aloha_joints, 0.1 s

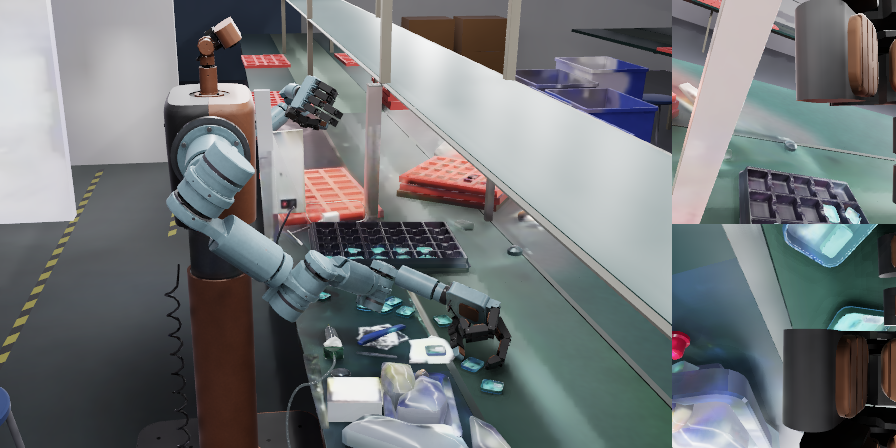R joints 139 -97 1 31 -22 -77 -114, 531 -380 21, -47 -52 -71, -64 76 -14, 53, tips -73 -70 111, -84 -131 118, -63 -148 116, -14 -82 62, 5 -92 54. L joints -86 -27 -134 76 -157 -109 -64, 344 493 348, 78 0 -63, 34 -84 42, 59, tips -74 72 109, -83 142 115, -60 153 113, -12 83 61, 8 92 53. Camera 40 -1768 853, 13 93 -34, 99 -14 0
[-1.507, -0.477, -2.344, 1.332, -2.745, -1.897, -1.122, 0.40, -0.074, 0.072, 0.109, -0.083, 0.142, 0.115, -0.060, 0.153, 0.113, -0.012, 0.083, 0.061, 0.008, 0.092, 0.053, 2.427, -1.694, 0.019, 0.533, -0.386, -1.337, -1.994, 0.37, -0.073, -0.070, 0.111, -0.084, -0.131, 0.118, -0.063, -0.148, 0.116, -0.014, -0.082, 0.062, 0.005, -0.092, 0.054]

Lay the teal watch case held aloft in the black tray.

[-1.507, -0.477, -2.344, 1.332, -2.745, -1.897, -1.122, 0.41, -0.074, 0.073, 0.109, -0.083, 0.141, 0.115, -0.060, 0.152, 0.113, -0.012, 0.083, 0.061, 0.008, 0.092, 0.053, 2.422, -1.698, 0.013, 0.517, -0.388, -1.325, -1.979, 0.37, -0.073, -0.070, 0.111, -0.084, -0.132, 0.118, -0.063, -0.148, 0.116, -0.014, -0.081, 0.062, 0.005, -0.092, 0.054]
